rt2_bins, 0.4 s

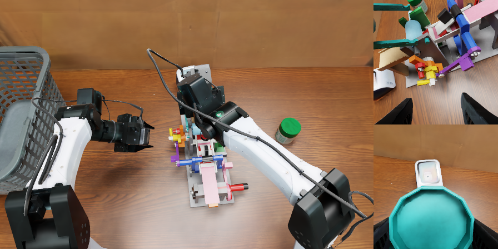R 467 -2 236, 79 3 -61, 9 -99 7, 79. L 350 147 194, 15 -79 -60, -93 9 -36, 48. Camera 20 36 866, 48 0 -88, -2 -100 -1

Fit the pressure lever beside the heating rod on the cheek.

0 128 125 120 140 130 128 77 128 128 128 128 128 128 130
